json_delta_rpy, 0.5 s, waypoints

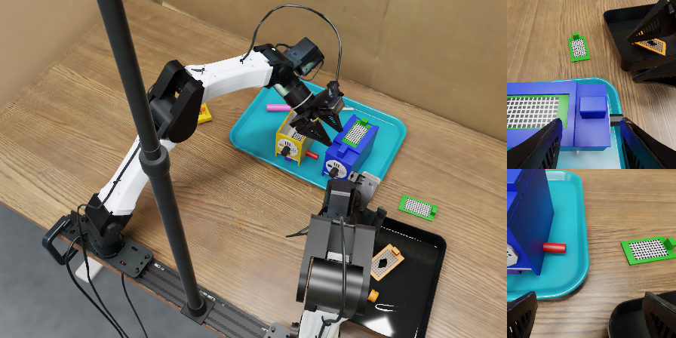R 362 -198 81, 84 -11 -54, -9 -99 7, 77. L 447 -71 153, -6 -82 -57, -100 8 0, 45. Camera -259 -285 1067, 48 29 -83, 51 -86 -1

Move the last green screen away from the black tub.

{"right": {"position": {"x": 28.8, "y": -61.8, "z": 26.0}, "rotation": {"roll": 4.6, "pitch": 11.1, "yaw": 8.5}, "grip": 0.75}, "left": {"position": {"x": 0.1, "y": 0.0, "z": -2.0}, "rotation": {"roll": 0.1, "pitch": 0.4, "yaw": -0.1}}}
